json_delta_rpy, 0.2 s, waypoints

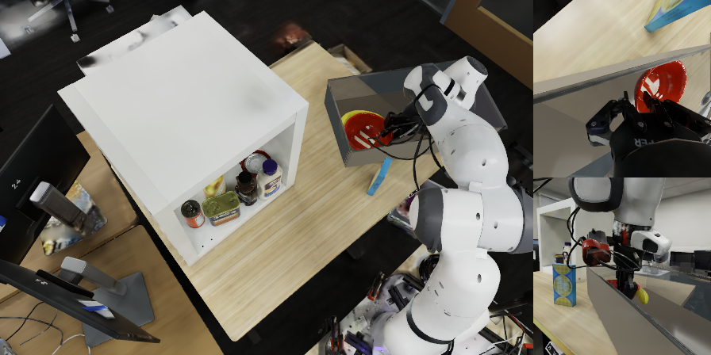R 449 -391 46, 24 29 -93, 60 71 37, 39. Camera 189 366 1078, 34 -30 -89, -64 -76 1

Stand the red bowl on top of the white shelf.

{"arm": {"position": {"x": 1.4, "y": -3.3, "z": -3.2}, "rotation": {"roll": -0.1, "pitch": 0.2, "yaw": 0.1}, "grip": 0.46}}
